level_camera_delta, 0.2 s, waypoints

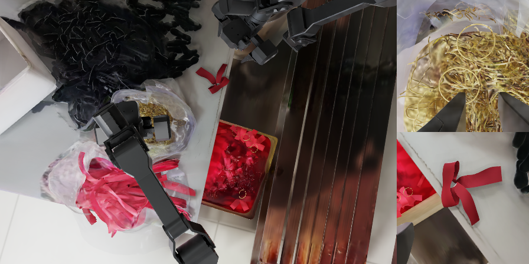R 86 1164 338, -36 88 -32, -65 1 76, 86. L -166 1221 149, -3 90 43, 100 -2 10, 19. Camera 1322, 0 99 10, 100 0 0

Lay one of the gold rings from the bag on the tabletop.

R500500500 L499505505500500500495
